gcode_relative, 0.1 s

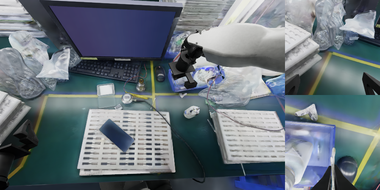R 481 -387 96, -1 1 -100, 9 100 1, 5. L 444 251 195, 93 0 -37, 0 -100 -1, 89. Base. Camera 264 -91 597, 34 -19 -92, -36 -93 6

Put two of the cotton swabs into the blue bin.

T1 G91 G1 X0.9 Y-4.1 Z0.8 A0.1 B-0.1 C-1.1 S0.0
